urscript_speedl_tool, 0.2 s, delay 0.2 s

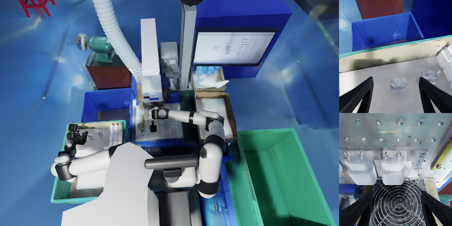R -116 1143 641, -5 87 48, -100 -1 -8, 59. L -575 1169 524, 11 57 82, 99 0 -14, 57. Camera 1226, 0 87 50, 100 0 0

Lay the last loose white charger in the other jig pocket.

speedl(in_tool([-0.004, 0.010, -0.001, -0.03, 0.00, -0.02]), a=5) # right
rq_move(84) # right
speedl(in_tool([0.000, 0.000, 0.000, 0.00, 0.00, 0.00]), a=5) # left
rq_move(92) # left
